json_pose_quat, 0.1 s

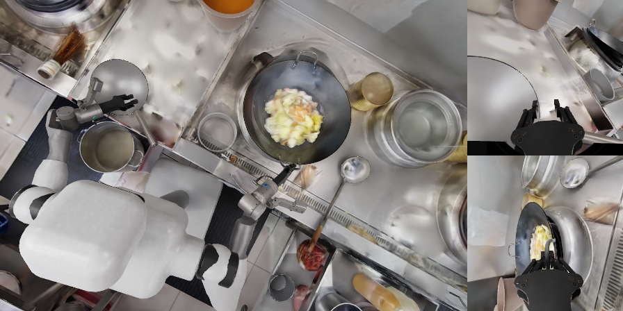R 341 -433 252, 73 -51 -45, -59 -13 -80, 9. L 406 289 107, 69 -58 -43, -40 -80 45, 35. Camera 207 -145 1181, 10 -6 -99, 33 -94 9
{"right": {"position": [0.341, -0.433, 0.252], "rotation": [0.132, -0.557, 0.646, -0.505], "gripper": 0.009}, "left": {"position": [0.406, 0.289, 0.107], "rotation": [0.308, 0.841, -0.075, 0.437], "gripper": 0.035}}

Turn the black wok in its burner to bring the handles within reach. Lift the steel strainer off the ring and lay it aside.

{"right": {"position": [0.343, -0.449, 0.254], "rotation": [0.137, -0.568, 0.634, -0.505], "gripper": 0.000}, "left": {"position": [0.415, 0.254, 0.103], "rotation": [0.304, 0.841, -0.132, 0.428]}}
